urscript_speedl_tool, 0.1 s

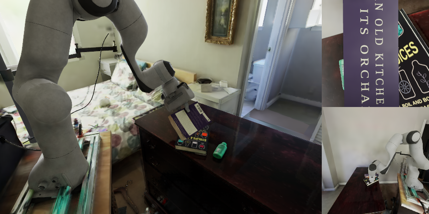R 100 418 748, 44 75 -49, -49 66 57, 25. Camera 557, -2 46 89, 100 5 0

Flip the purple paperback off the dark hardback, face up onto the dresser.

speedl(in_tool([-0.007, -0.023, -0.078, -0.26, -0.01, 0.66]), a=5)
rq_move(187)
